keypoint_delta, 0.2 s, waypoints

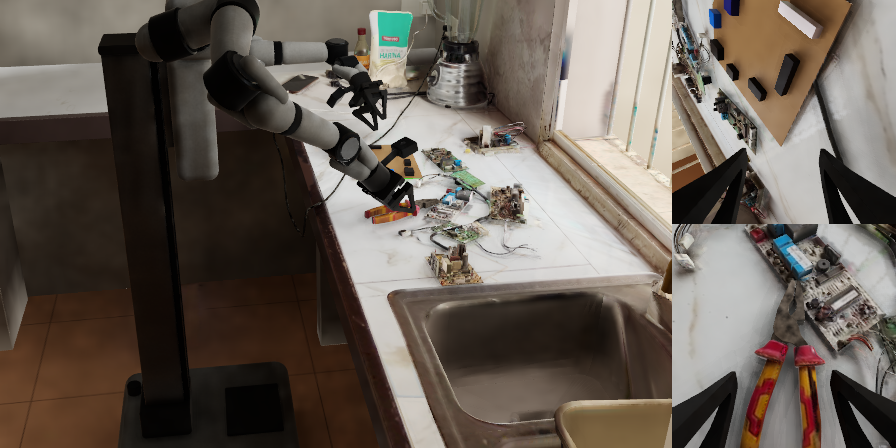R 140 784 1647, 57 73 37, 54 0 -84, 68. L 109 757 2077, 38 67 -64, -33 75 58, 54. Base. Camera 814, 0 45 89, 100 0 0

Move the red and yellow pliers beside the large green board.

R502506501498499503502499495 L500500500499503502502496497 B500500500
